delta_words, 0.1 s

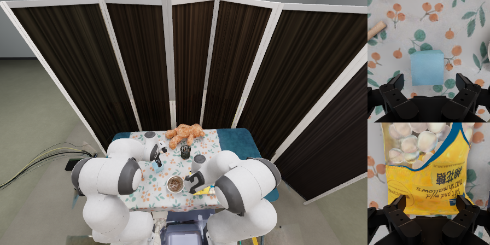R 101 1067 428, 1 100 -1, 2 -1 -100, 85. L -201 1011 561, 0 100 -1, 55 -1 -83, 85. Camera 1131, 1 71 70, 100 -1 0

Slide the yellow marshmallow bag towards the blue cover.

R right 34 down 10 away 2 ccw 2 L down 5 away 4 ccw 1
